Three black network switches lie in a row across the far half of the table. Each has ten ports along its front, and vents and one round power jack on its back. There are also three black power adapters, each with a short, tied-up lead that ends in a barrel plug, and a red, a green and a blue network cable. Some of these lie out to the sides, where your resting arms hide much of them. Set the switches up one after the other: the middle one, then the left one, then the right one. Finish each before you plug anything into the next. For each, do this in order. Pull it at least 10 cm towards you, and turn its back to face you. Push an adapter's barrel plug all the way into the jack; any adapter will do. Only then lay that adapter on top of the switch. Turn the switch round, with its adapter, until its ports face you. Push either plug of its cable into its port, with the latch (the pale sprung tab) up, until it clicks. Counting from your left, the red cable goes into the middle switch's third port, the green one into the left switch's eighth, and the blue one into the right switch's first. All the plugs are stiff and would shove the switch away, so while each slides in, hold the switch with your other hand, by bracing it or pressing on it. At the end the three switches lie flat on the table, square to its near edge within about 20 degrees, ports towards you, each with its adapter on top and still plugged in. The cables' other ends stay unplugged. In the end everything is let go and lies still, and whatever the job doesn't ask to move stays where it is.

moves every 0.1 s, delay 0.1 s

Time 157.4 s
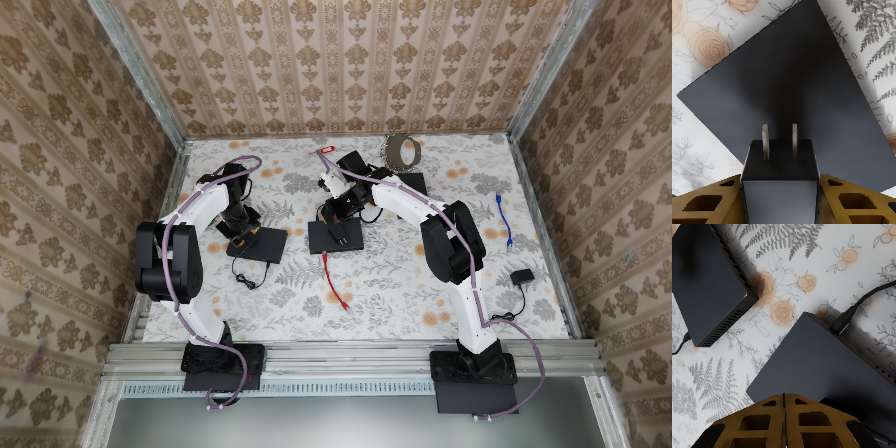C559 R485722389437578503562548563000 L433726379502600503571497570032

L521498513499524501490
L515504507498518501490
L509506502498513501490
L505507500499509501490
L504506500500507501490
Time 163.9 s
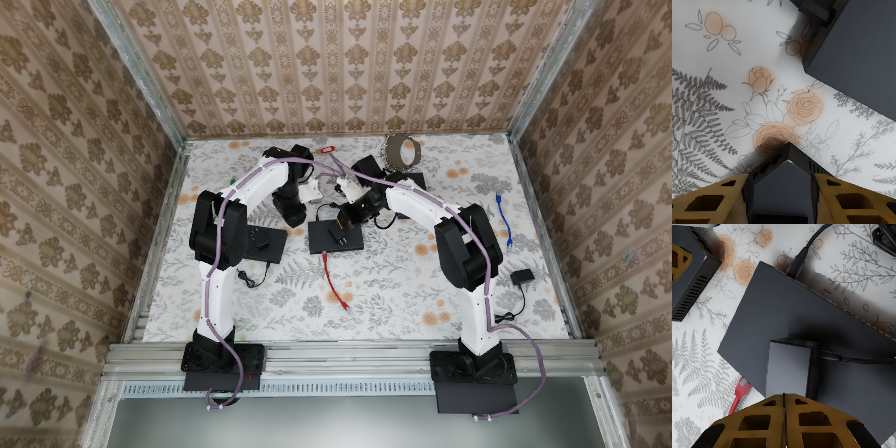C559 R498723386444583505571544556000 L462727392491600498555503417030

R508487495503502499500 L492519493496501504500
R508488495503502499500 L492520494496501504500
R505488498503502500500 L493517495497500504500
R504492499 L494514497498500503500
R504494499 L494512497499500503500
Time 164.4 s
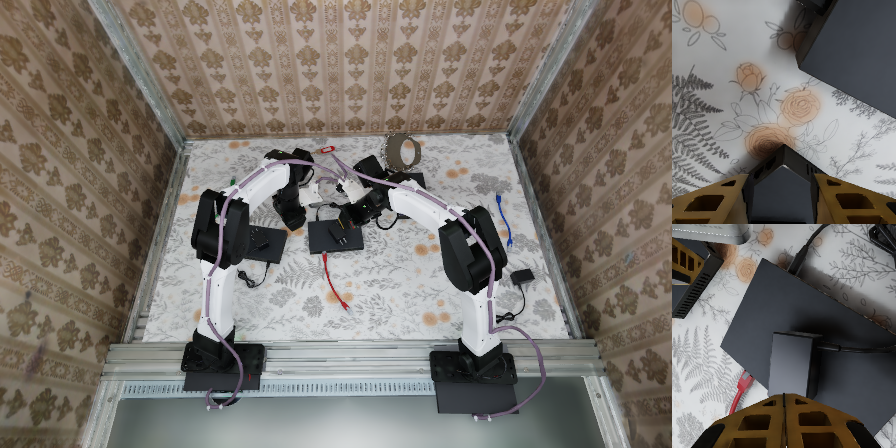C559 R499722385445583506571543556000 L462730391490599495554501416030

R503494499 L494511497499500503500
R502493500 L494511497499500503500
R501494501 L494510498499500503500
R500497501 L495508498
L496506500
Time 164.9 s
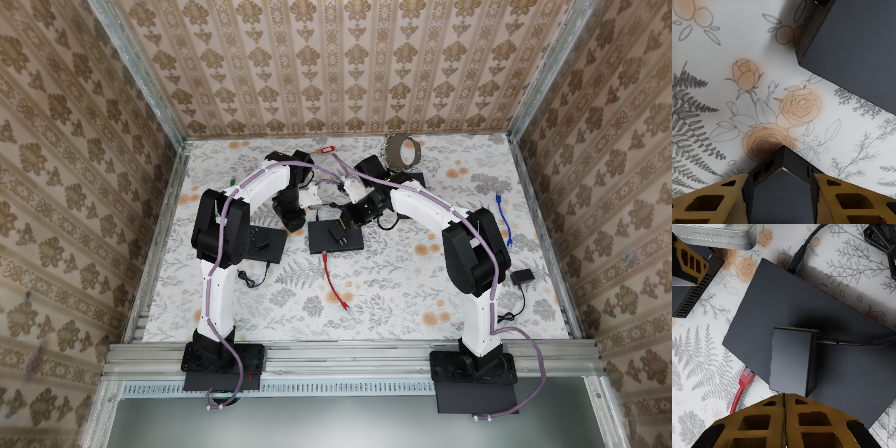C559 R500720384445583508572542555000 L461732390488599494554501416030

L498503500
hold
hold
hold
L499506499
L498511499498500500500
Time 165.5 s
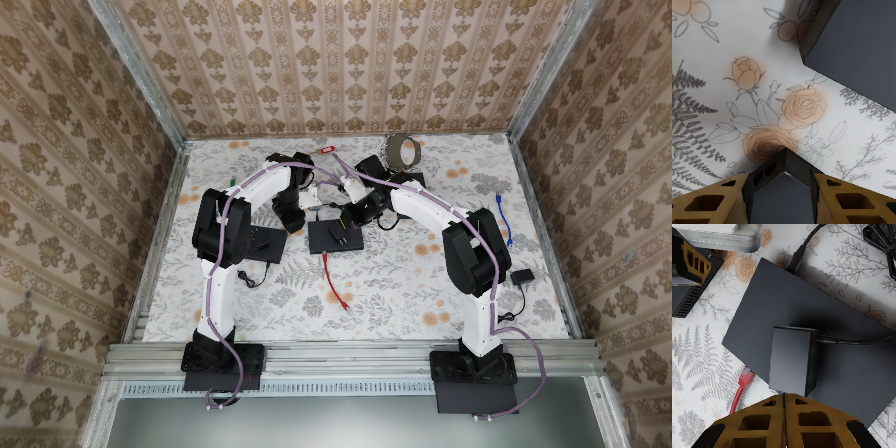C559 R500720384445583508572542555000 L460733391487599494554502416030

L499512499
L500512500
L500509500499500500500
L500508500
L501506501
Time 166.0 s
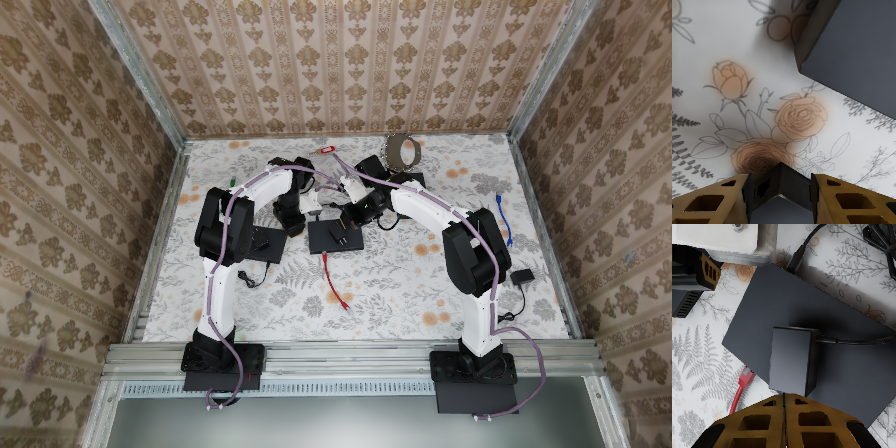C559 R500720384445583508572542555000 L460738390486599492553501415030

L500506500
L500507500
L500507500499500500500
L500504500
hold
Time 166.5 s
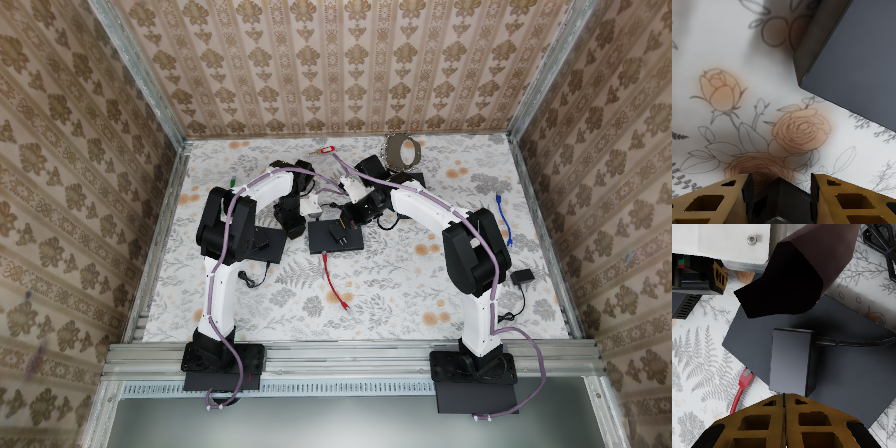C559 R500720384445583509572542555000 L460741389486599491553500415030

L501498502
L501498502
L501498502
L501498502
L501498502
L501498502
L501498502
L501498502
L501498502
L500498501
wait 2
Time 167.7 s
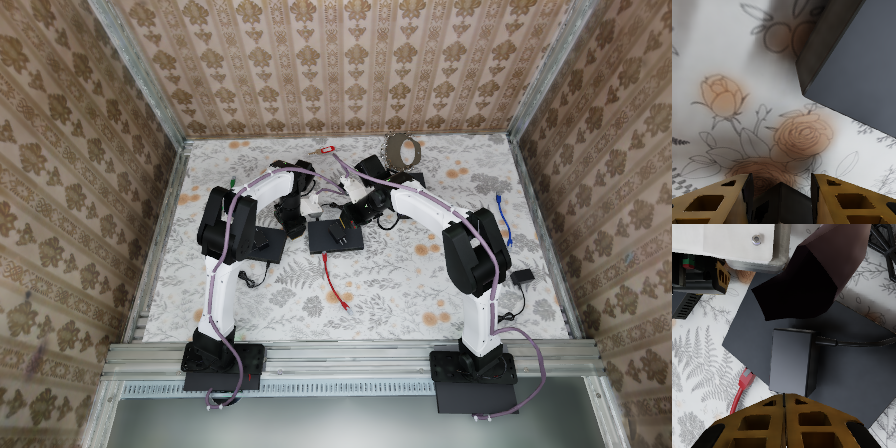C559 R500720384445583509572542555000 L460741390486599491553500415030

hold
L499491500502500499500
L499483501505501498500
L497483494504504499500
L495484486503507499500
L492487477502511500500
L492490473502514500500
L488492468501517501500
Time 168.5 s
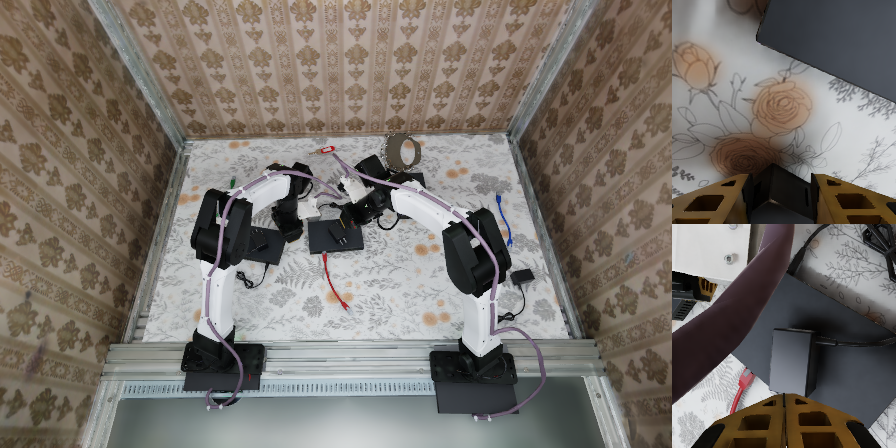C559 R500720384445583509572542555000 L458739385486599492548500412030

L483494466500519502500
L481494468501520502500
L479495471502520502500
L477495475503520502500
L476496476503520502500
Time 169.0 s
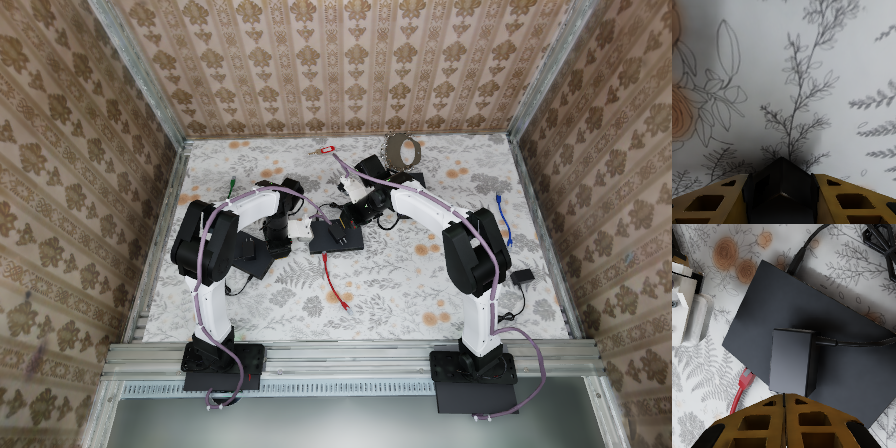C559 R500720384445583509572542555000 L452739373484598493528498404030

L475496478503520502500
L473496479503520502500
L471496480503520502500
L470497481503521502500
L471498483503520502500
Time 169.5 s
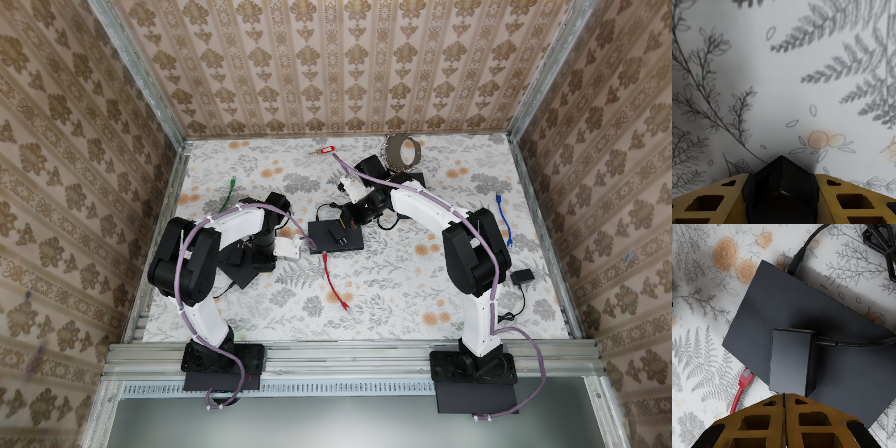C559 R500720384445583509572542555000 L444739363483599498505498400030

L473498486503518503500
L479498490503515503500
L484498493503511503500
L489496497503507502500
L492494500503504502500
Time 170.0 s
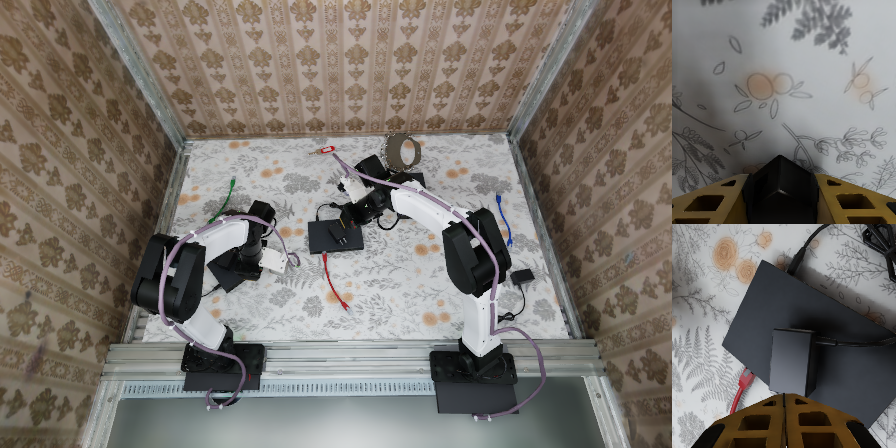C559 R500720384445583509572542555000 L437739359483599501487499401030

L494489500502502502500
L495485499
L494474495500500503500
L493465491498499503500
L494470491498499502500
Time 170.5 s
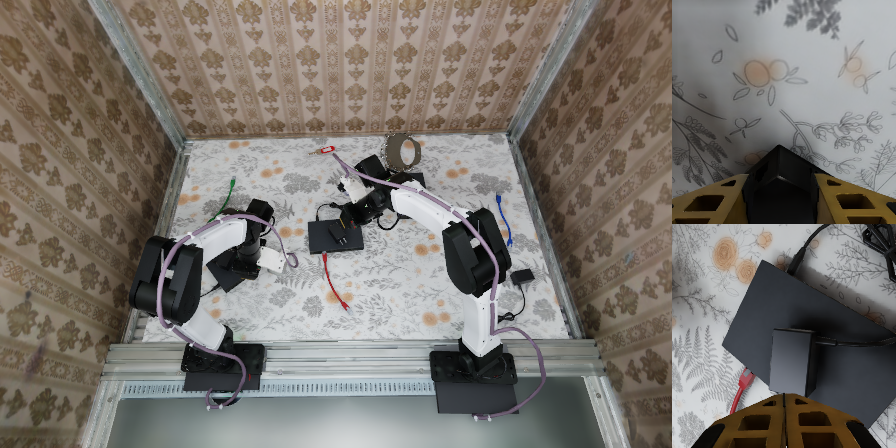C559 R500720384445583509572542555000 L436736359483598501484499401030

L494481489498499502500
L494491488497499502500
L494493490
L495493493
L496493495
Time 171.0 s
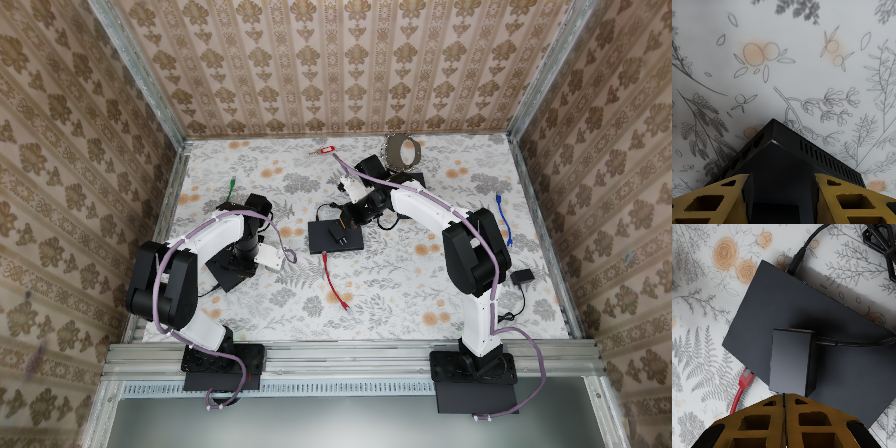C559 R500720384445583509572542555000 L435731358482598499484496401030

L497494496
L498496498
L499498499
hold
hold
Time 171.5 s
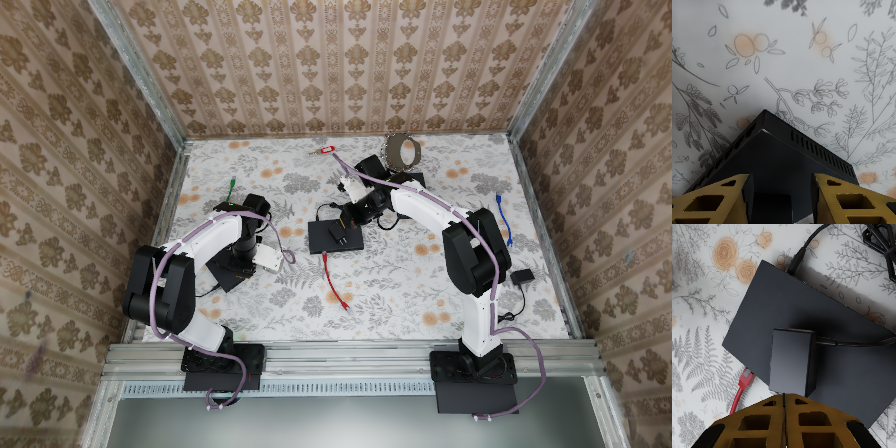C559 R500720384445583509572542555000 L435729357481598499485496401030

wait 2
L496500491502492500500
L492500482503484500500
L488501472503478500500
L487503467502474500500
L487505466501472500500
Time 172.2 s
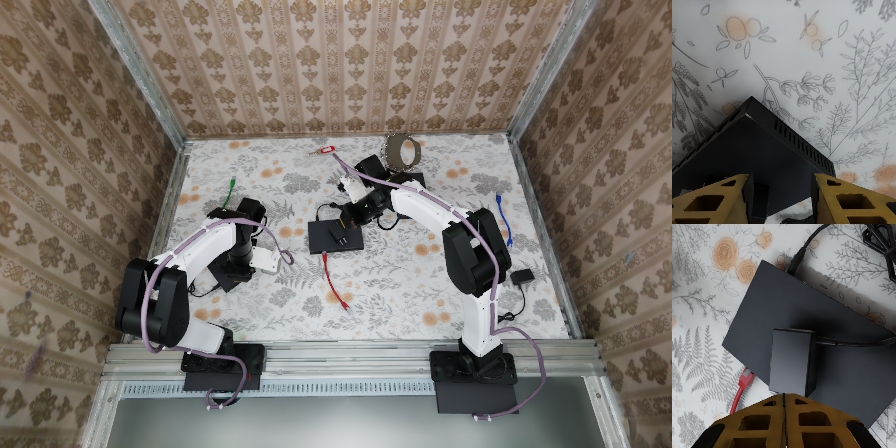C559 R500720384445583509572542555000 L432728353481598501498501400030

L487505467501472500500
L487505469500471500500
L488505471500471500500
L490505474500471499500
L490506476501471499500
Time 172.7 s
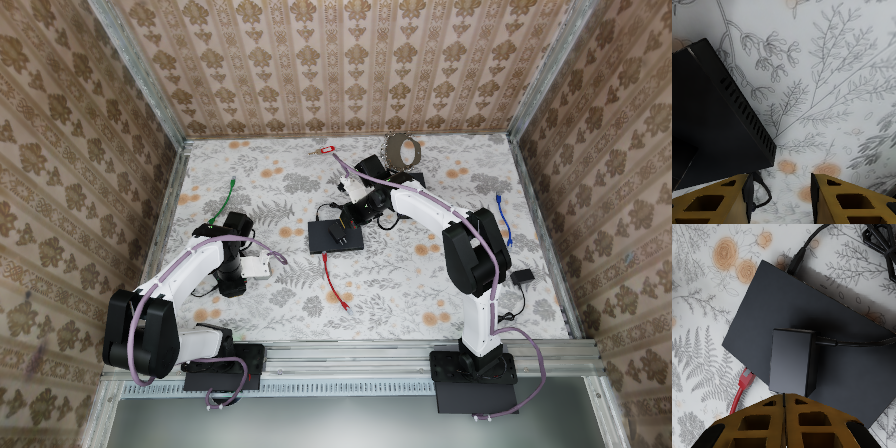C559 R500720384445583509572542555000 L427727343481598499531505405030

L491505479501472499500
L492506482501472499500
L493505486500472498500
L493506488500472498500
L494506492501472498500
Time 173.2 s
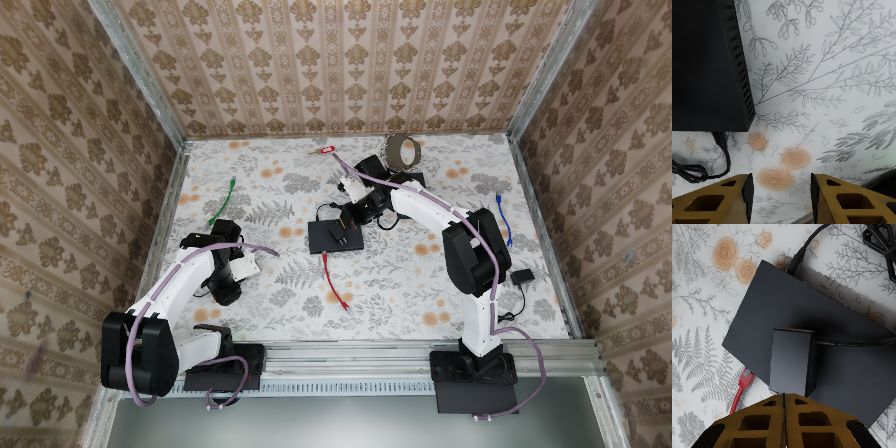C559 R500720384445583509572542555000 L422727338482598497562509422030

L496506494501472498500
L496506497502472498500
L497505499502472497500
L497505501502472497500
L498505503502472497500
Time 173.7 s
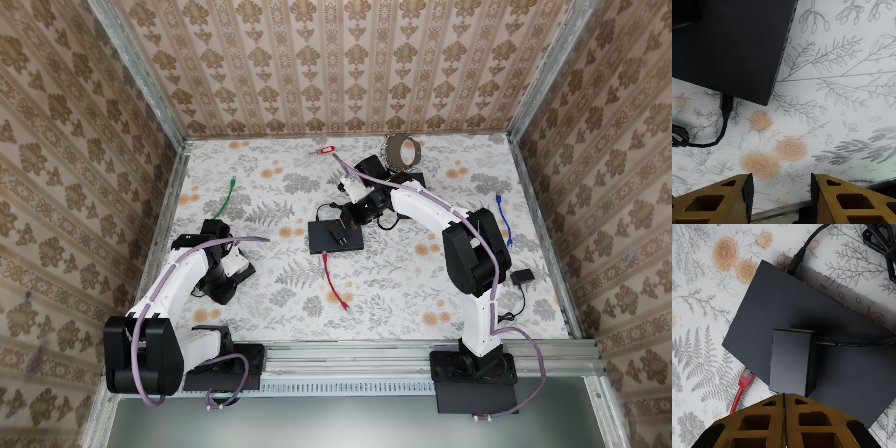C559 R500720384445583509572542555000 L418727337482598495584513448030

L498505505503472496500
L499504508504472496500
L499502510505472496500
L499502513506472497500
L498501515506472497500
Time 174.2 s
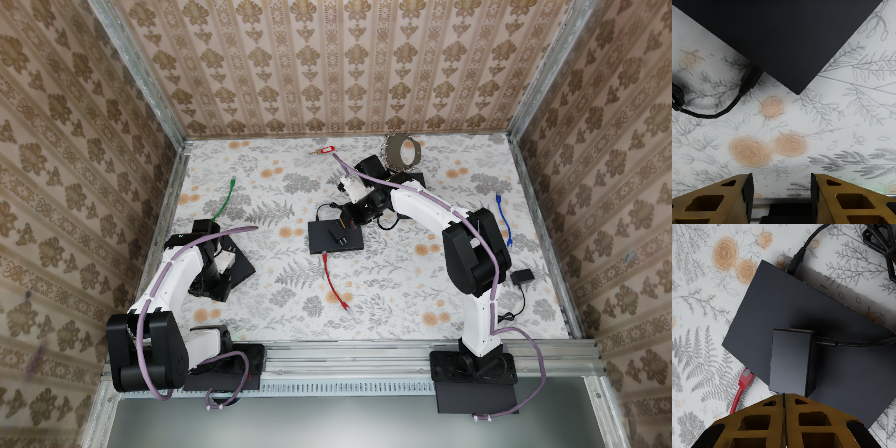C559 R500720384445583509572542555000 L414727336484598491597513479030

L498502516507472497500
L498502517507472497500
L498502517508472497500
L497501519508472497500
L496501519508471497500
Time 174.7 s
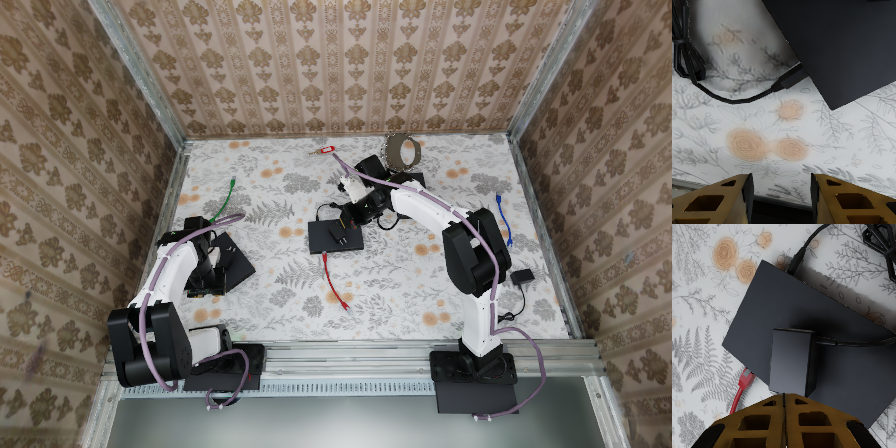C559 R500720384445583509572542555000 L412727337487599490598514513030

L496502520508471497500
L496502520508472498500
L495502521509472498500
L494502523509472498500
L491502527509471498500
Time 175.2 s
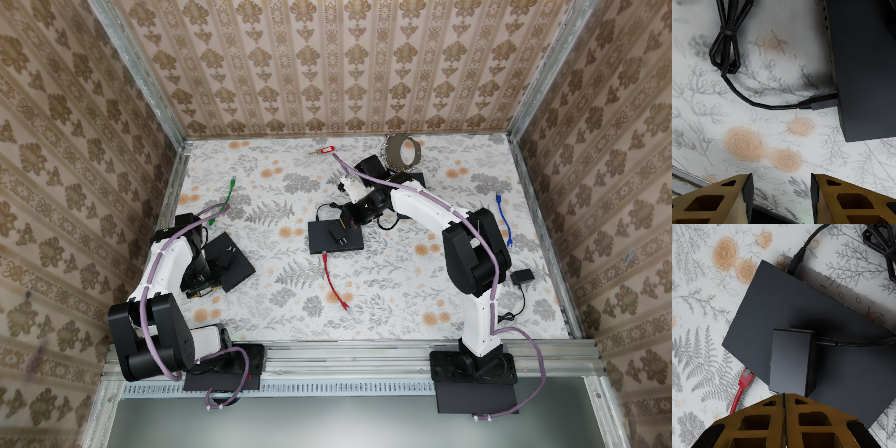C559 R500720384445583509572542555000 L409727339490599491588513546030

L490502531509472498500
L487501535509472499500
L486501538509472499500
L483502542509471499500
L481502544509471499500
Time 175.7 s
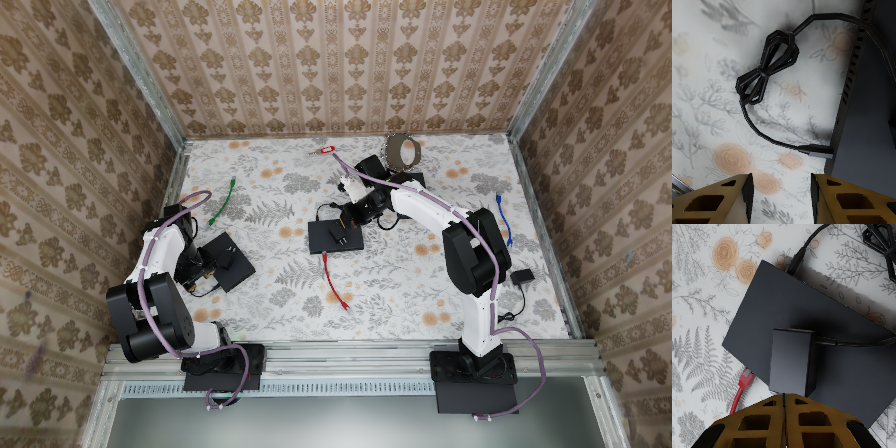C559 R500720384445583509572542555000 L404726347491599493567511573030

L479503547509471499500
L479503549509472499500
L478503549509472499500
L479503546509473499500
L485504536507479498500
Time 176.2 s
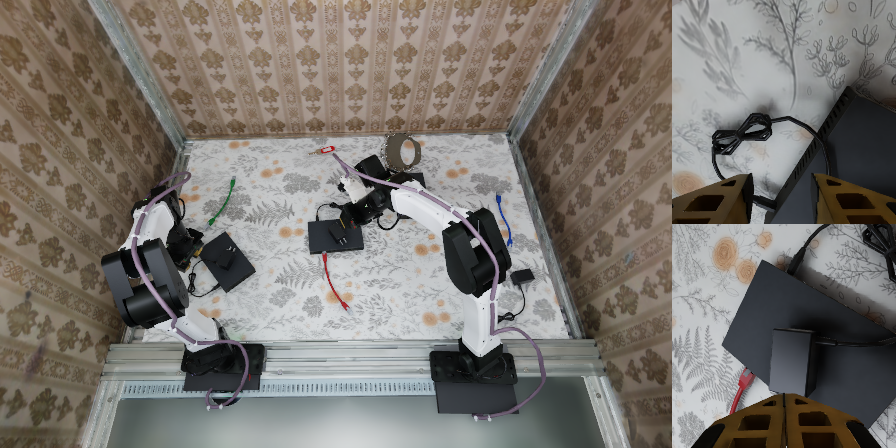C559 R500720384445583509572542555000 L395725361492600496538507592030

L488507531506482498500
L490509529505484498500
L491510528505485498500
L493509523505489498500
L496512518504493498500
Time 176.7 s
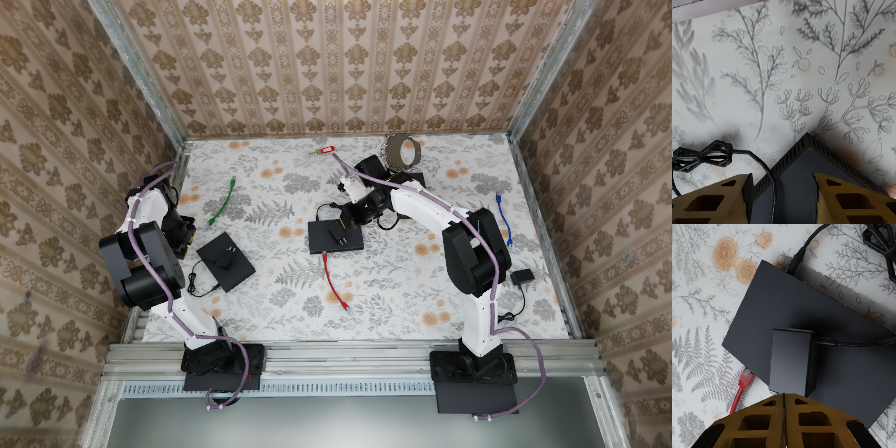C559 R500720384445583509572542555000 L390726369493600497518504598030

L498514515503496498500
L499516514503497498500
L499517514503498498500
L500517514503498498500
L501519512502499498500
